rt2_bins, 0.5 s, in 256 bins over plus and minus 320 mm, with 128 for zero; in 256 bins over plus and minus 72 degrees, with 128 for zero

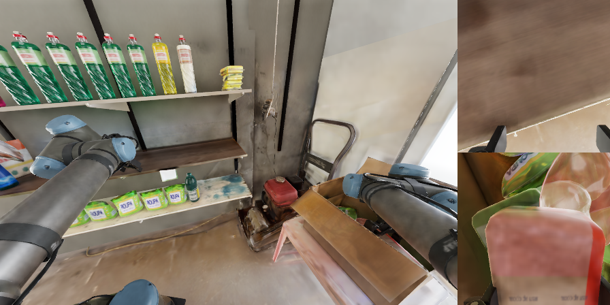R 262 -543 189, -15 -1 -99, 10 -99 0, 87. L 374 543 431, 50 3 -87, 4 -100 -1, 87. Camera -101 -26 761, 89 14 -43, 12 -99 -7

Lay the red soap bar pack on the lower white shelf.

0 132 127 138 128 128 128 115 128 128 128 128 128 128 1
